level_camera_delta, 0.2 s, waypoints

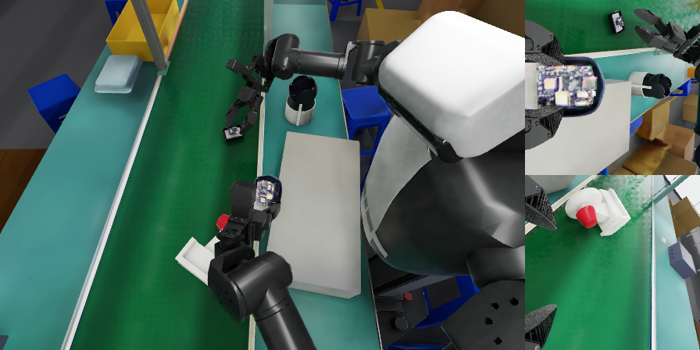R -107 752 635, -46 54 -71, -57 43 70, 92. L 8 685 344, 30 55 78, 95 -10 -29, 47. Camera 922, 0 85 52, 100 0 0

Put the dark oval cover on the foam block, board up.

R503529544520510494501 L521505504484511512456
